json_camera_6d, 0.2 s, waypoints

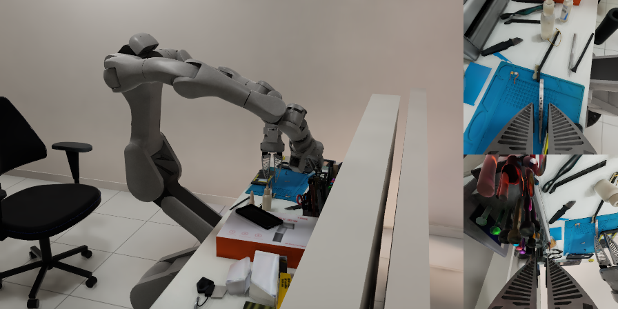R 306 47 1801, 36 45 81, -85 -19 49, 16. L 166 103 2081, -3 100 -4, -100 -3 8, 26. Camera 852, 0 -94 -34
{"right": {"position": [0.306, 0.047, 1.801], "rotation": [-0.378, 0.871, -0.315, -0.852, -0.193, 0.487], "gripper": 0.016}, "left": {"position": [0.166, 0.103, 2.081], "rotation": [-0.077, -0.044, -0.996, -0.996, -0.031, 0.079], "gripper": 0.026}}

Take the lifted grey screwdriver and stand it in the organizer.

{"right": {"position": [0.306, 0.053, 1.803], "rotation": [-0.373, 0.871, -0.319, -0.854, -0.189, 0.485], "gripper": 0.000}, "left": {"position": [0.166, 0.103, 2.082], "rotation": [-0.077, -0.047, -0.996, -0.996, -0.030, 0.079], "gripper": 0.026}}
